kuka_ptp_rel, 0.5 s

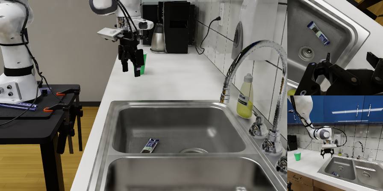R joints -3 2 -11 -140 -1 144 -48, 475 -124 143, 3 -2 -100, -53 85 -3, 87. Camera 513 -1184 454, 1 94 -35, 100 -1 0

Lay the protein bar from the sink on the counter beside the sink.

PTP_REL {A1 -3.81, A2 9.75, A3 0.79, A4 5.79, A5 4.12, A6 3.04, A7 -16.22}
